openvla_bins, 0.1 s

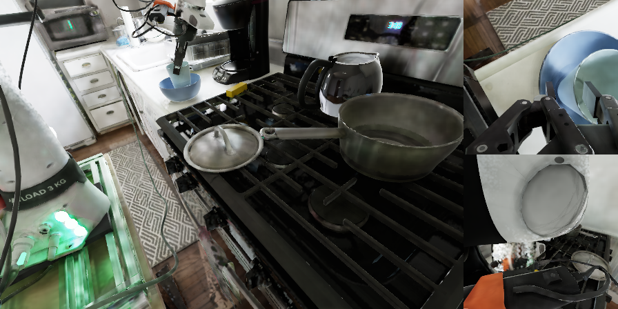R -195 -307 809, -35 67 65, -6 -71 70, 37. Camera 360, -12 -78 -61

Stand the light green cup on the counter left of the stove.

128 128 128 128 128 128 105
